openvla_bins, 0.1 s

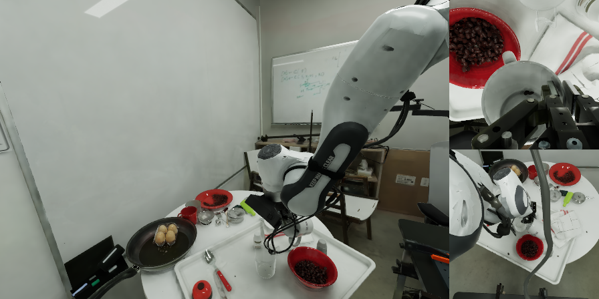R 224 273 689, 29 79 54, -54 -33 78, 10. Camera 640, -6 -97 -24

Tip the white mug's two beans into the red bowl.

136 133 125 133 126 114 0
